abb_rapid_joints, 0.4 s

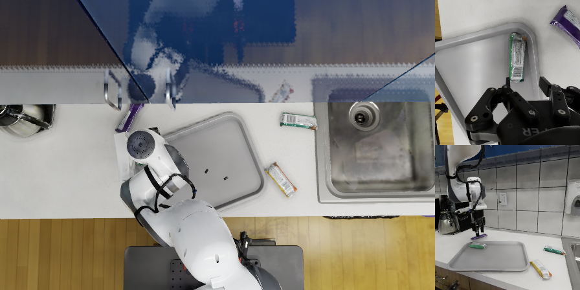R joints -36 18 53 -134 -27 145 116, 500 159 105, 5 0 -100, 99 15 5, 61. Camera 360 -14 1414, 12 -1 -99, 0 -100 1
MoveAbsJ [-36.3,17.7,52.9,-134.0,-27.4,144.8,115.8], vmax, fine, tool0;
g_MoveTo 60.6;

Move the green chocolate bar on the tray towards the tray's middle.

MoveAbsJ [-31.0,25.5,47.2,-131.6,-33.3,144.6,121.4], vmax, fine, tool0;
g_MoveTo 61.2;
